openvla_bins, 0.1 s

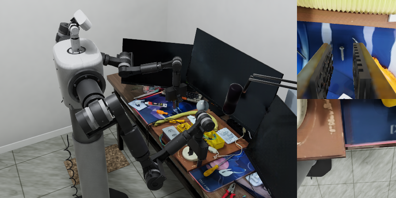R 242 312 1687, -2 83 56, 39 52 -76, 80. L 177 43 2106, 2 84 54, -85 30 -44, 16. Camera 1307, 0 -83 -56

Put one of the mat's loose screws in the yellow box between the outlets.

128 128 128 128 128 128 255 128 133 132 128 128 128 52
